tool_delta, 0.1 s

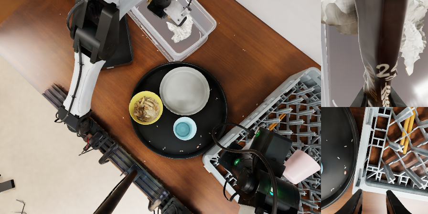R 209 602 -50, 13 98 15, 79 -1 -62, 25. L 13 722 479, 11 98 17, -62 20 -76, 20. Camera 769, -1 99 15, 100 1 0

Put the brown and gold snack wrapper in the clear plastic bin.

R500499499501500500501 L498502504499500499499
